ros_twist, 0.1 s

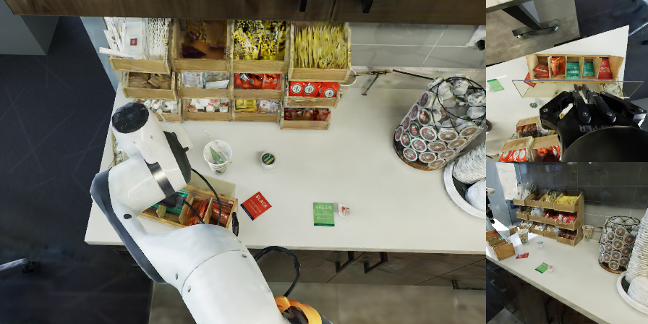R 503 350 220, 9 -1 -100, 19 98 1, 19. Camera 126 120 1112, 45 4 -89, 10 -100 1

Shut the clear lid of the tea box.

twist: {linear: {x: -0.067, y: 0.013, z: -0.033}, angular: {x: -0.04, y: -0.22, z: 0.01}}
gripper: {position: 0.000}
